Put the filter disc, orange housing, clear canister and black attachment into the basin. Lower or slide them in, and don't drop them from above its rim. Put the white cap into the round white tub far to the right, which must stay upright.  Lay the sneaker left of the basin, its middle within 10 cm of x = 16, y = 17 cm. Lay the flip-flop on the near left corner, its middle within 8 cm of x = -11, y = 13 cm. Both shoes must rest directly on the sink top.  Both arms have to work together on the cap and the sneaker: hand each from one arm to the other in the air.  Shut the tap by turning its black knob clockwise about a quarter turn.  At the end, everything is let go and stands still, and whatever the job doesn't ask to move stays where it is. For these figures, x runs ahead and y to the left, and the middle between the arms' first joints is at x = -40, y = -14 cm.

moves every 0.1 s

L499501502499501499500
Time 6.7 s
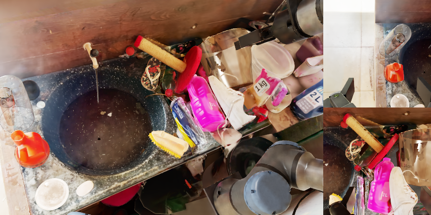C559 R580605365482589541591499542088 L420603289480587545591499542087

L496505508496502498500
L491511517492505496500
L487519528488507496500
L486527539484509496500
L488536551481511497500
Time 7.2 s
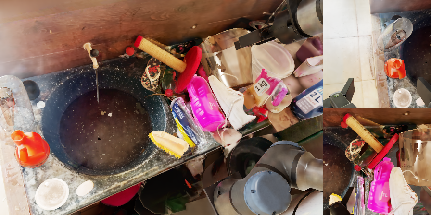C559 R580605365482589541591499542088 L415611300489595530594500533087

L493543561479512498500
L500550568479513500500
L509554571480513503500
L515555568482513504500
L520551560485511505500
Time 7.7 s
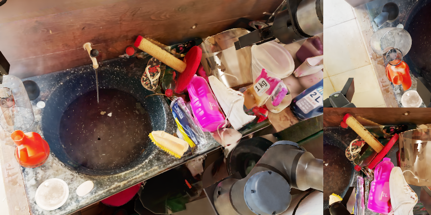C559 R580605365482589541591499542088 L418634330490600501599509512087

L519542547488509505500
L514527530493506504500
L506512514497503502500
L501502504
hold
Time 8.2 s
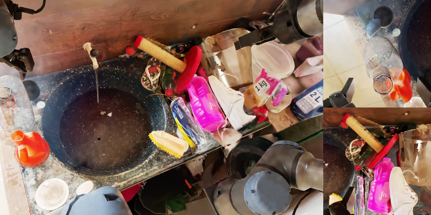C559 R580605365482589541591499542088 L422643340486599494599514504087

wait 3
L500506500
L499512500499500501500
L499517500498500502500
L498516501
L498516500
L498516500499501501500
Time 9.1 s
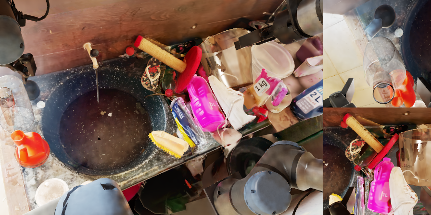C559 R580605365482589541591499542088 L421650340484598492599516504087

L498517499
L498516499
L498516498
L497516498
L497513498
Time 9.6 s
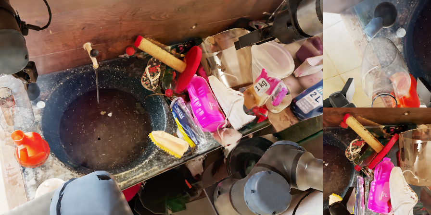C559 R580605365482589541591499542088 L420656340483598492598517503087

L498511499
L498510499
L499507499500500500460
L499503499500500500460
L500501499500500500460
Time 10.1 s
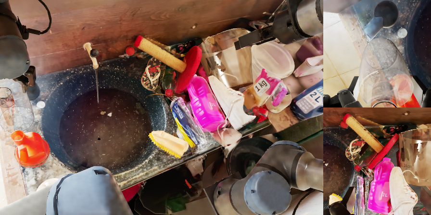C559 R580605365482589541591499542088 L420659339483598492598517503074

L500501499500500500460
L500501499500500500460
L500500499500500500460
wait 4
L500495500
L501489500
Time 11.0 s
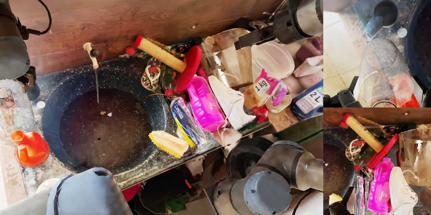C559 R580605365482589541591499542088 L420659339483598491598517503074

L501483501
L502481502
L504482503
L507484504
L509484504
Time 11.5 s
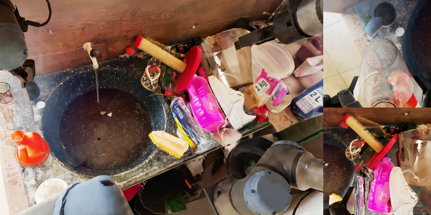C559 R580605365482589541591499542088 L422652340483598491598517503074

L509485505
L511486505
L512488506
L514489506
L513489506
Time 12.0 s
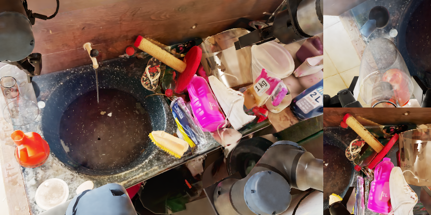C559 R580605365482589541591499542088 L427647341483598491598517503074

L513489506
L513489506
L514489506
L514490506
L509493504
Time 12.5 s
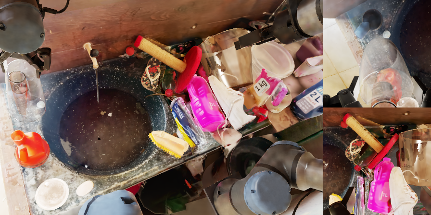C559 R580605365482589541591499542088 L433643344483598491598517503074

L504496502
hold
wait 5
L526517514500509497490
L576550534501525492490
L599565538502532490490
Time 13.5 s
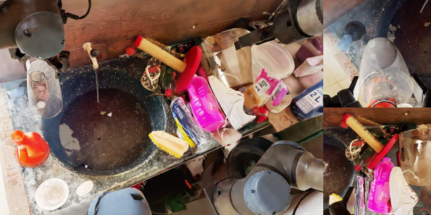C559 R580605365482589541591499542088 L443649349486599494599514492074

L567543522501521493490
L520513505500507498490
hold
hold
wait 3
L508512502500502499490
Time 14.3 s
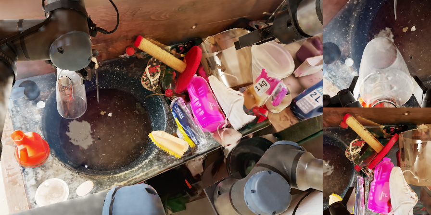C559 R580605365482589541591499542088 L460659354491600497596508473074

L529539506500509497490
L556570507501517495490
L574588502501522493490
L573584494501521493490
L553559491500515495490
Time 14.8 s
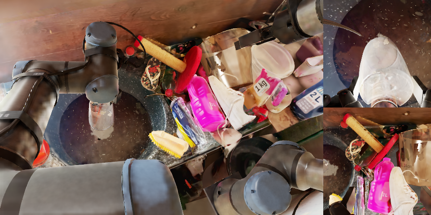C559 R580605365482589541591499542088 L485690355499600500586501450074

L525528494500507498490
L506507498
hold
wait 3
L501506500
L501512500
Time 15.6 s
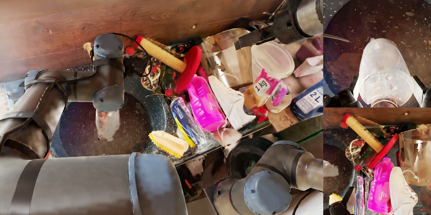C559 R580605365482589541591499542088 L488696354500600500584500446074

L501514500
L500511500
L500507500
L500506499
L500506499
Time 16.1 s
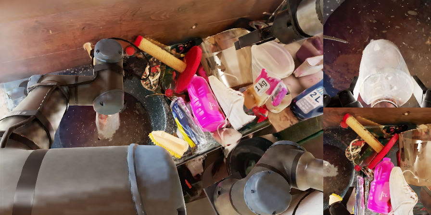C559 R580605365482589541591499542088 L488700354500600500584500446074

L500506500
L500506500
L500503500500500500514
L500501500500500500513
L500500500500500500513
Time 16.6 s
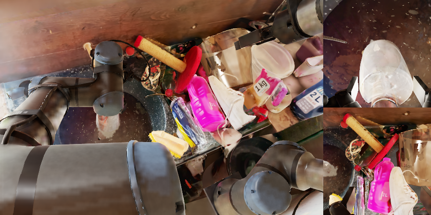C559 R580605365482589541591499542088 L488701354500600500584500446082

L500500500500500500509
hold
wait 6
L500494500
L500488500
L500482501
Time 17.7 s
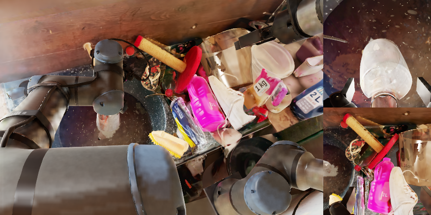C559 R580605365482589541591499542088 L488699354500600500584500446087

L500483501
L500483501
L500484500
L500482501
L500484500
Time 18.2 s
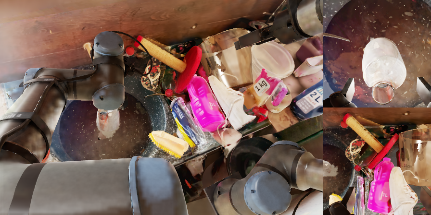C559 R580605365482589541591499542088 L488692354500600500584500446087

L500489501
L500495500
hold
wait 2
L494496498501498500500
L477486492504492501500
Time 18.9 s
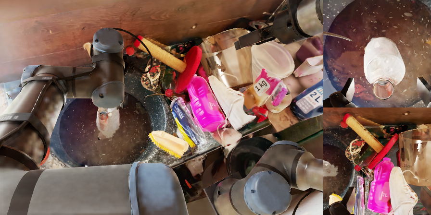C559 R580605365482589541591499542088 L487689354500600501585501448087

L453474481508483502500
L432463469512475503500
L420459455515469503500
L418459444517465504500
L422463434518463505500
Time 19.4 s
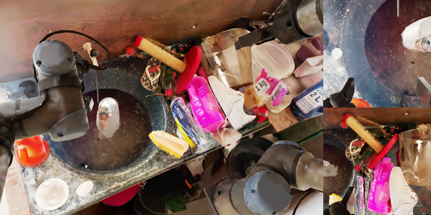C559 R580605365482589541591499542088 L456673336490598520599512490087

L431469430518463506500
L443477430517466506500
L456485438515470505500
L470492451512477504500
L482496469507486503500
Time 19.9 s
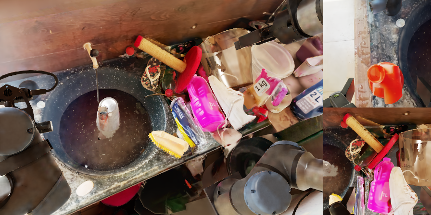C559 R580605365482589541591499542088 L434665308470589533590516540087

L493499486503494501500
L498500496
hold
hold
hold
hold
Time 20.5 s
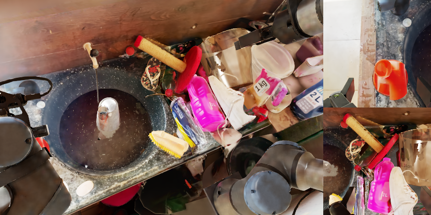C559 R580605365482589541591499542088 L433664306468589533589516543087

L499506502500500500478
L497511504500500500478
L495515506500500500479
L496510505500500499495
L496510505500500499495
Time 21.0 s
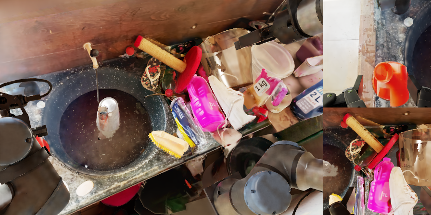C559 R580605365482589541591499542088 L431669308469589533589515543065

L496511505500500500494
L495514506500500500495
L497511503
L497509503
L496509504
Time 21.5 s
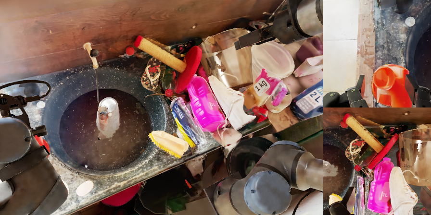C559 R580605365482589541591499542088 L430673310469589533589515543059

L496511504
L497510504
L499506502500500500460
L499502501500500500460
L500500500501500500460
